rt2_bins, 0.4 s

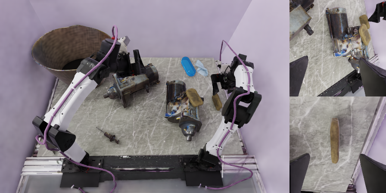R 381 -460 113, 24 3 -97, 14 -99 0, 87. L 335 29 345, 56 -61 -56, -28 -78 57, 88. Camera -165 20 960, 52 -3 -86, -1 -100 3

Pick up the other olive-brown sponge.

0 134 129 96 128 128 125 96 128 128 128 128 128 128 1
